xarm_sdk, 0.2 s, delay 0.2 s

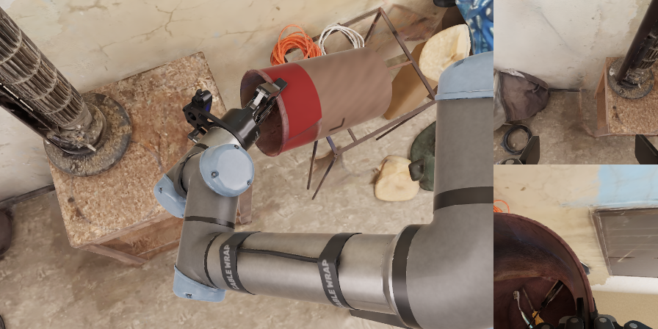R 496 -212 211, 49 -83 -28, 12 -25 96, 7. L 370 424 511, 47 1 -88, 0 -100 -1, 88. Camera 166 -10 1050, 24 -10 -97, -38 -93 0
right.set_servo_cartesian([496.4, -211.7, 210.5, 106.1, -1.2, 30.0])
right.set_gripper_position(65)
left.set_servo_cartesian([370.0, 423.7, 511.0, -179.1, -28.0, -0.3])
left.set_gripper_position(850)

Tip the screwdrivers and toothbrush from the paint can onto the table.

right.set_servo_cartesian([545.6, -87.2, 229.6, 95.0, 1.8, 41.7])
right.set_gripper_position(1)
